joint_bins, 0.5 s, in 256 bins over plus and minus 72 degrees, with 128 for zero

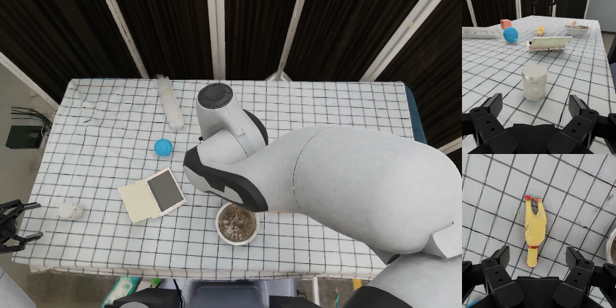R joints 8 21 22 -124 -14 141 63, 490 31 105, 0 -2 -100, -93 -36 0, 72. L joints 35 53 41 -106 -59 69 131, 275 571 57, 38 -86 -34, -92 -40 -1, 85. Camera 204 -8 830, 38 2 -92, 6 -100 1

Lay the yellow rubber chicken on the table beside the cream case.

127 128 127 128 129 128 127 216 128 128 128 128 128 128 128 255
